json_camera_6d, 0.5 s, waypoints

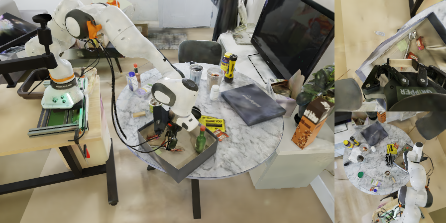R 2 148 1006, -25 73 64, -6 -67 74, 75. Camera 907, -1 -73 -68
{"arm": {"position": [0.002, 0.148, 1.006], "rotation": [-0.967, -0.146, -0.211, -0.061, -0.667, 0.742], "gripper": 0.075}}

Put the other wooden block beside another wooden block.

{"arm": {"position": [-0.047, 0.074, 1.029], "rotation": [-0.940, -0.341, -0.012, 0.231, -0.663, 0.712], "gripper": 0.035}}
